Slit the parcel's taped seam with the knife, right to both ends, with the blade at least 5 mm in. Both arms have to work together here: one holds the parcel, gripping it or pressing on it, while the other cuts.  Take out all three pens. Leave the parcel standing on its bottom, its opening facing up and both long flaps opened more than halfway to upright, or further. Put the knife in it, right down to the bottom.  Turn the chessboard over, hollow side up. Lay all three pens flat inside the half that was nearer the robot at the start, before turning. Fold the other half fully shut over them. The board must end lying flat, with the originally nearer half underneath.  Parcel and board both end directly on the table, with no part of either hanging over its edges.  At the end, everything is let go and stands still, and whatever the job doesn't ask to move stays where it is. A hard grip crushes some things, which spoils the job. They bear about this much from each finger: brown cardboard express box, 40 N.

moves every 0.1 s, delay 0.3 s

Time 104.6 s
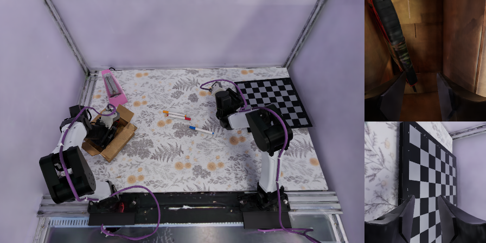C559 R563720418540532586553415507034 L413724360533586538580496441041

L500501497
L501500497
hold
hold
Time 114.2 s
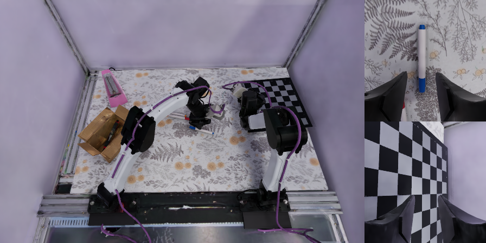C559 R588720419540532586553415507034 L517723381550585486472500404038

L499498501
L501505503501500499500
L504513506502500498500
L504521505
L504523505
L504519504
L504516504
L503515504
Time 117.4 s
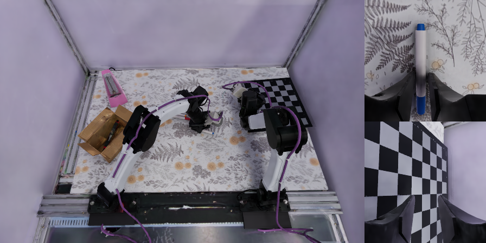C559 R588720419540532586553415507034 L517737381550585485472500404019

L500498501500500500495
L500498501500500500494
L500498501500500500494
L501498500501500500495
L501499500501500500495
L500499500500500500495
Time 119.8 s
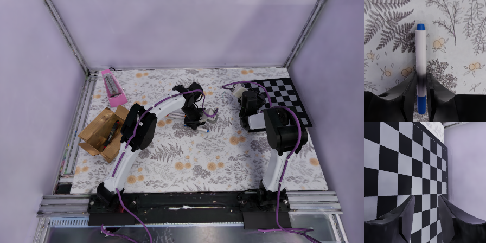C559 R588720419540532586553415507034 L510735385548586484472497404012

L465482510502501497500
L469484506501501497500
L466486509501500497500
L466488511502499496500
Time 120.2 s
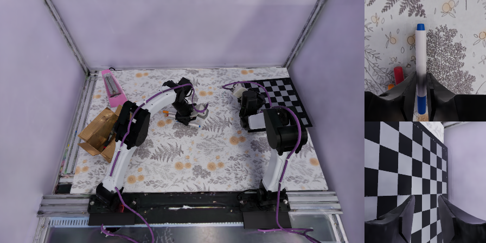C559 R588720419540532586553415507034 L500734390548587486473499404012

L472494508502499496500
L478500506501498496500
L489500500501499497500
L498499497501500497500
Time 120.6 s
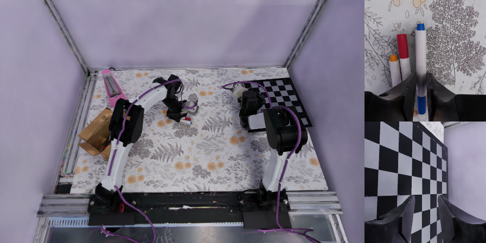C559 R588720419540532586553415507034 L487735395549586487476499403012

L501498494
L501498494
L501497494501501498514
L501497494500501498509
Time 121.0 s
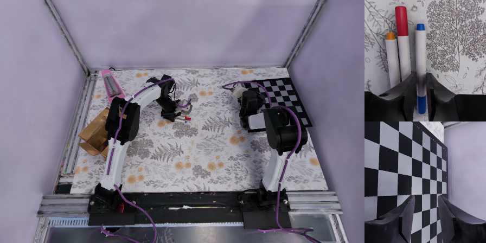C559 R588720419540532586553415507034 L484737396550586488477499403012

L501497494500501498506
L501497496
L501497495
L501497495
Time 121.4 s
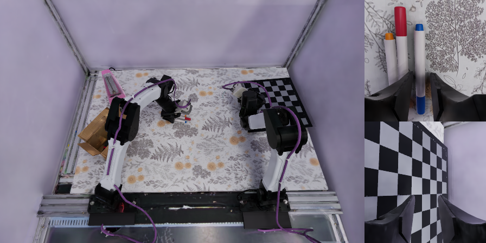C559 R588720419540532586553415507034 L484737396550586488477499403022

L501497495
L501497496
L500497497
L499488496498500501507
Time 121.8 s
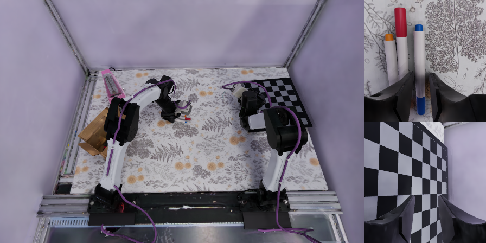C559 R588720419540532586553415507034 L484737396551585488476501403021

L498478495497500502507
L500475501498500501530
L503473509500500500526
L505477514503500499540
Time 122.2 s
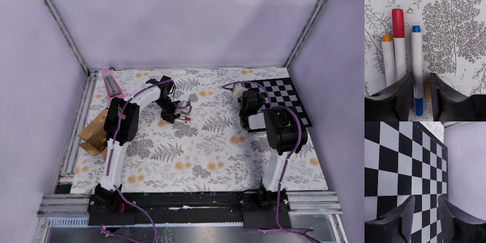C559 R588720419540532586553415507034 L484737394551585487476499403025

L504486513502500500526
L502494510501500500518
L503498511
L503501512
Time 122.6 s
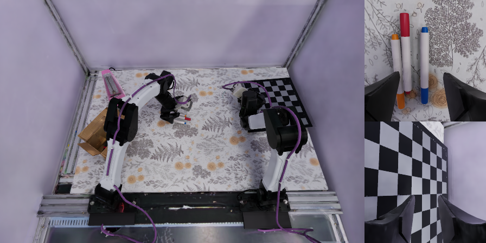C559 R588720419540532586553415507034 L484730396551585487476499403067

L502505511
L501509508
L499511504
L499511504
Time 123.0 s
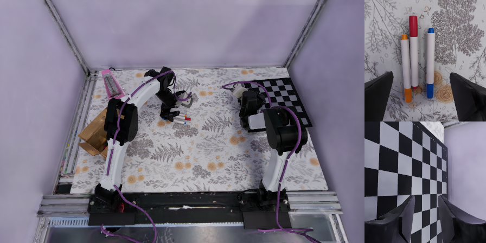C559 R588720419540532586553415507034 L485726398552585489476502403077

L499510505
L500510506
L500509505
L500506504
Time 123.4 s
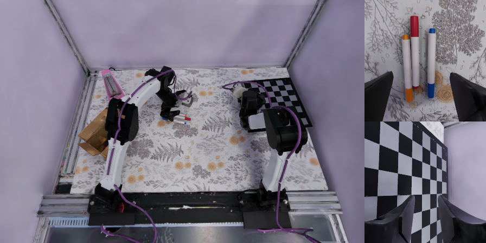C559 R588720419540532586553415507034 L485726398552585488476501403077

L499502502
L499498502
L500498501
L500498501
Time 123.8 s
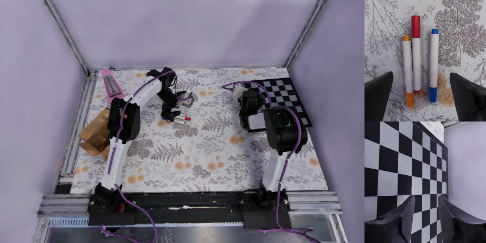C559 R588720419540532586553415507034 L486729399551585487476499403077

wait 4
L499506503502499500500
L499511505502498500500
L499515505503498500500
L498518502
L497517501500498501500
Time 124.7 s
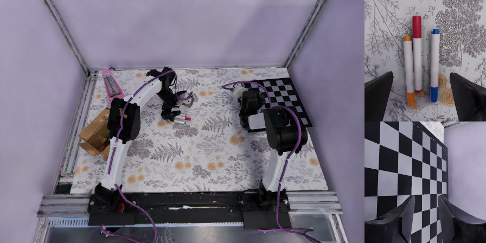C559 R588720419540532586553415507034 L486729400551585487476500403077

L497514501
L497509502
L496511500
L495513498
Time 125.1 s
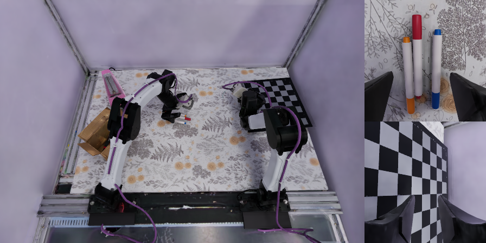C559 R588720419540532586553415507034 L486732400552585488476501403077

L495515497498498502500
L495515497
L495513498
L495512498
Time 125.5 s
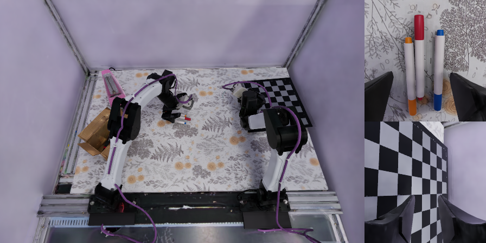C559 R588720419540532586553415507034 L486733400552585489476502403077

L495511498498498501495
L496510498498498501495
L496510498498498501494
L495510498498498502494
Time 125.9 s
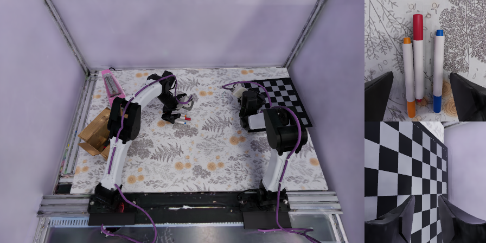C559 R588720419540532586553415507034 L486734400552585489476502403076

L496509498498498502494
L496507498499499501494
L498505499499499501494
L498503500500499501495
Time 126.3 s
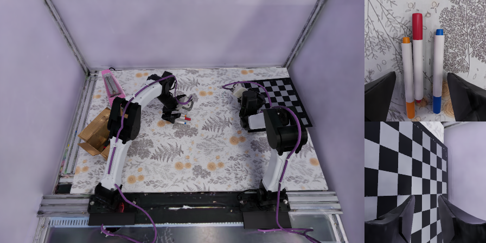C559 R588720419540532586553415507034 L486735400552585488476501403068

hold
hold
hold
hold
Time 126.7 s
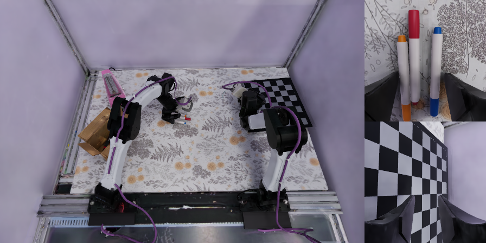C559 R588720419540532586553415507034 L485737399551585488478500403061

L500499500500501500495
L500499500500501500495
L500499500500501500494
L500499500500501500494
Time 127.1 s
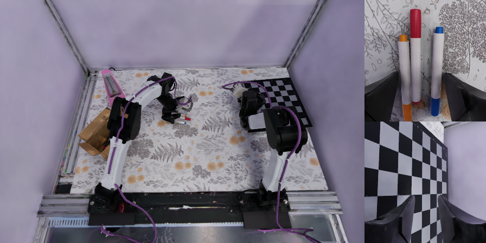C559 R588720419540532586553415507034 L485737400551585488478500403060

L500499500500501500494
L500499500500500500494
L501499501500500500494
L501499501500500500494
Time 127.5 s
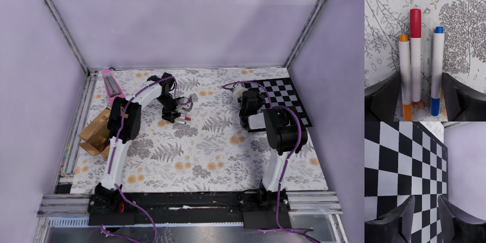C559 R588720419540532586553415507034 L485737400551585488478500403052

hold
hold
hold
hold
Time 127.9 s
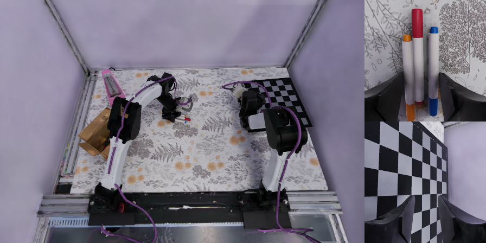C559 R588720419540532586553415507034 L485737400551585488478500403045

hold
L500500500500500500495
L500500500500500500495
L500500500500500500494
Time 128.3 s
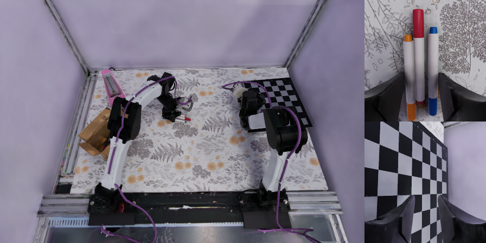C559 R588720419540532586553415507034 L485737400551585488478500403044

L500500500500500500494
L500500500500500500495
L500500500500500500494
L500500500500500500495
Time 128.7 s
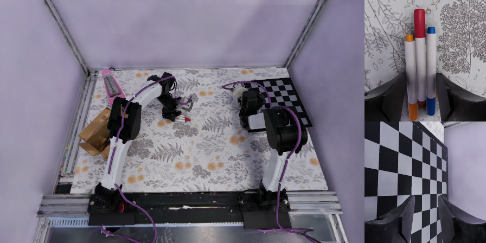C559 R588720419540532586553415507034 L485737400551585488478500403038

L500500500501500500495
L500500500500500500507
hold
hold
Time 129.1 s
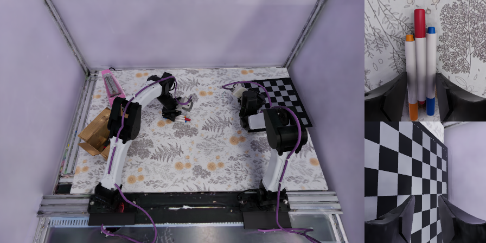C559 R588720419540532586553415507034 L485737400551585488478500403037

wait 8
R486501497500503500500 L498492495498500501500
R472503494499505501500 L496484490496500502500
R465502494499505501500 L496470490496500501500
R460502496499504501500 L497457491
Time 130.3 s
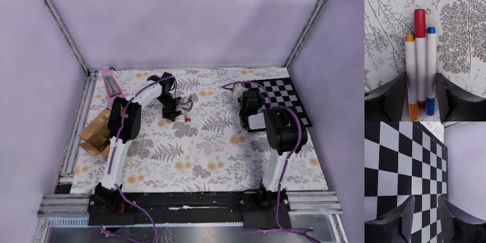C559 R588720419540532586552415507034 L485737400551585488478500403037

R467503496500504501500 L497447493500499500500
R482504496499505501500 L498454493
R479504497500503501500 L496448490502498498500
R474501500 L495441488505497497500
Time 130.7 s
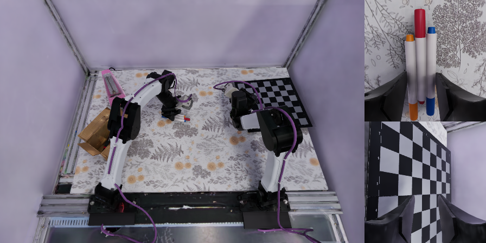C559 R577720418541532586552415507034 L484732398550586485478496403037

R465499502501500501500 L494431487507496495500
R471500502 L496440489507496495500
R485502499 L492446483505496496500
R498503497 L490455477502495497500
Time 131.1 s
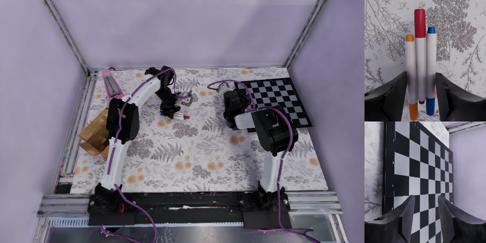C559 R570720418541532585552415507034 L484723397550586485478496402037

R502503497500503500500 L487457471501495497500
R502503498 L489461476501496497500
R501503498 L488456476503496496500
R501502499 L487456474503496496500
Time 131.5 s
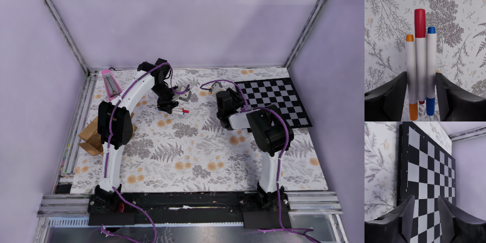C559 R563720419539532586552415508034 L482708392552585492481502402037

L485457467502495496500
L488463472502496496500
L488462471503496496500
L487463469503496495500
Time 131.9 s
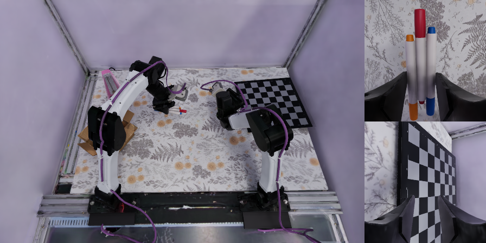C559 R564720418541532586552415507034 L479700387553584495484504401037

L485463464502495495500
L487468470502496495500
L488466470503496494500
L487469467503497494500
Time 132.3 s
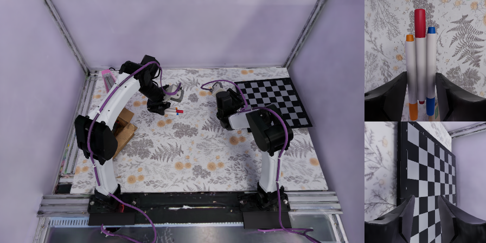C559 R564720418541532586553415506034 L476690380555583499486508401037

L485470462502496493500
L489473468502497493500
L489472466503497493500
L489475464503497492500
